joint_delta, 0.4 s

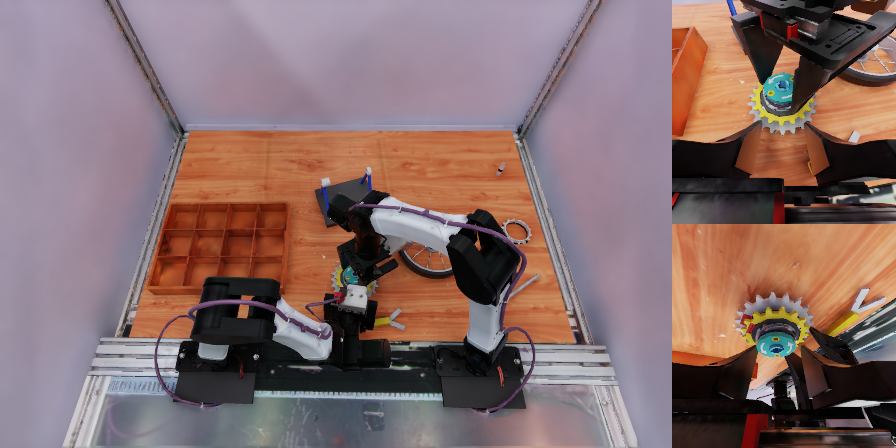R joints 50 109 80 -65 -2 107, 191 -17 60, -8 -3 -100, -84 -53 8, 69. L joints -92 108 45 -5 -75 -66, 141 -10 34, 96 -13 -26, -14 -99 -1, 69. Camera -181 8 936, 51 3 -86, 2 -100 -2

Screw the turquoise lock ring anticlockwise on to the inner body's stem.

R498481494505511500501 L500500500500500500459
